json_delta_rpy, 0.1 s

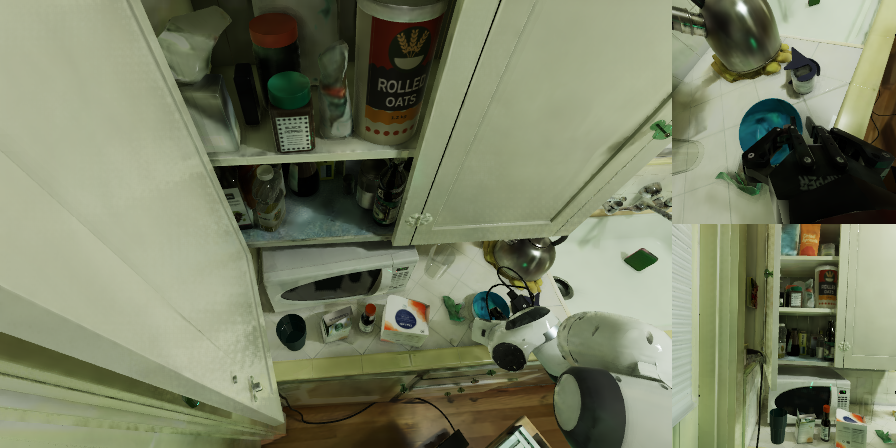R 321 -399 48, 19 -64 -75, -97 -1 -23, 25. Camera 312 252 1088, 49 -29 -82, -51 -86 1

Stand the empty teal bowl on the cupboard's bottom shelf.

{"arm": {"position": {"x": 0.2, "y": 0.0, "z": -1.6}}}
